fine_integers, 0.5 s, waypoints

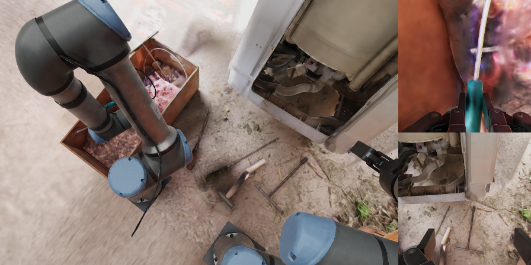R 377 -264 671, 47 2 -88, 0 -100 -2, 88. L 199 547 164, -11 39 -91, -25 -90 -36, 21. Camera 76 1 1232, 20 15 -97, 60 -80 0
37661,-26448,67144,-30301,105,-7601,8756,19898,54706,16385,-27256,3244,2209,2140

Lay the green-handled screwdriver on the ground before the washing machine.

37663,-26451,67147,-30302,106,-7602,8760,20086,54716,17077,-27224,2981,2220,15
